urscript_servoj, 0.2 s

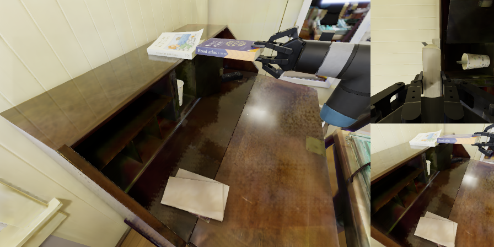R joints -226 -75 150 -254 -50 89, 491 -87 281, 99 -11 -1, -1 1 -100, 24. Camera 423 419 444, 42 -59 -69, -85 -52 -7
servoj([-3.9422, -1.3107, 2.6160, -4.4257, -0.8772, 1.5610])
rq_move(184)

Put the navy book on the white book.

servoj([-3.8964, -1.4499, 2.4500, -4.1433, -0.8689, 1.5693])
rq_move(254)
